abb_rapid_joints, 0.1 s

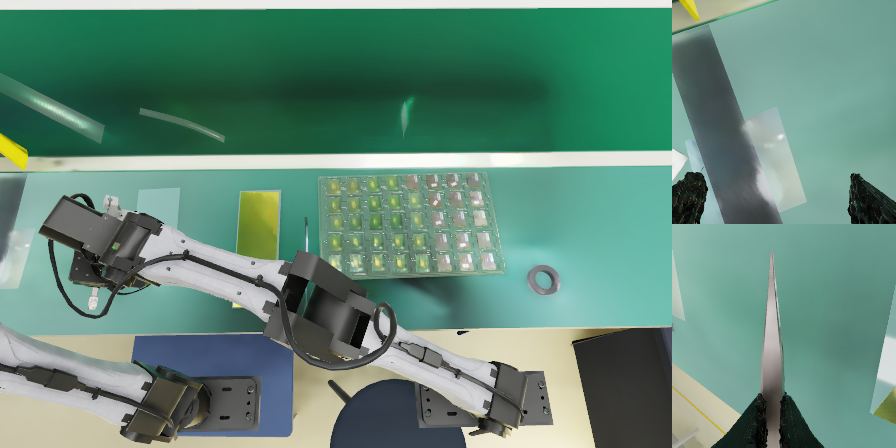R joints 68 155 142 -39 -13 72, 201 396 47, 0 63 -78, 1 -78 -63, 9. L joints 63 122 112 -77 28 82, 256 572 144, 43 -17 -89, -35 -94 2, 71. Camera 25 11 722, 36 -1 -93, -2 -100 1
T_ROB_R: MoveAbsJ [68.5,155.5,141.7,-39.4,-13.2,72.3], vmax, fine, tool0;
T_ROB_R: g_MoveTo 8.7;
T_ROB_L: MoveAbsJ [63.5,122.1,112.2,-77.4,27.8,82.4], vmax, fine, tool0;
T_ROB_L: g_MoveTo 71.1;

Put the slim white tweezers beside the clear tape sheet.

T_ROB_R: MoveAbsJ [69.2,158.1,141.1,-38.1,-12.9,73.2], vmax, fine, tool0;
T_ROB_R: g_MoveTo 0.0;
T_ROB_L: MoveAbsJ [63.5,121.2,111.8,-77.1,27.5,82.3], vmax, fine, tool0;
T_ROB_L: g_MoveTo 71.6;
